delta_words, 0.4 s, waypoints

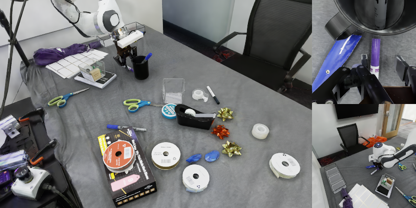R -174 596 975, 20 98 -10, -73 8 -68, 47. Camera 629, -4 67 74, 100 6 0

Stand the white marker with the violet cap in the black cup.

R right 8 down 21 away 10 tipaway 1 close 1
